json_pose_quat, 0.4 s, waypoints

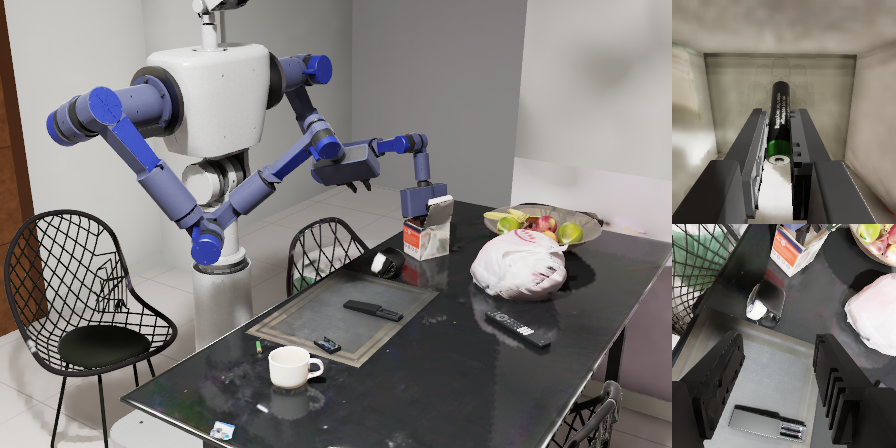R 354 159 314, -1 71 -70, 93 27 26, 32. L 352 544 65, 18 -10 -98, -43 -90 1, 9. Camera 1347 -1410 891, -53 78 -34, 83 56 0
{"right": {"position": [0.354, 0.159, 0.314], "rotation": [0.218, -0.515, -0.766, -0.317], "gripper": 0.032}, "left": {"position": [0.352, 0.544, 0.065], "rotation": [0.027, 0.970, -0.220, 0.101], "gripper": 0.009}}

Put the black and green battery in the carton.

{"left": {"gripper": 0.024}}
